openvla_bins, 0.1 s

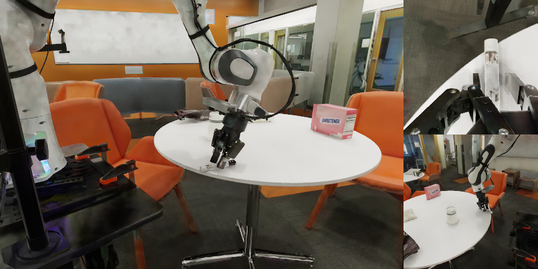R 48 85 759, -39 92 11, -42 -28 86, 41. Camera 328, 0 -95 -30

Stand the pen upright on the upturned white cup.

128 128 128 128 128 128 121
